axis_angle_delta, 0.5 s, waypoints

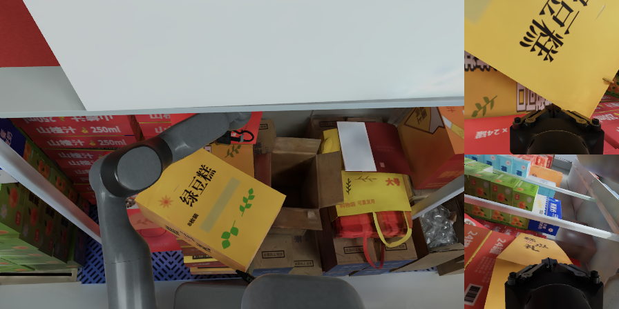R 219 24 -65, 47 88 6, -27 8 96, 0. L 597 179 -48, 6 39 -92, -12 92 38, 0. Camera 33 57 1077, 43 0 -90, 4 -100 2

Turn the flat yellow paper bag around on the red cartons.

right position: 1.5 -2.6 0.5; rotation: -0.55 -0.82 0.16 8.2
left position: -1.5 2.8 0.2; rotation: 0.02 0.43 0.90 4.4
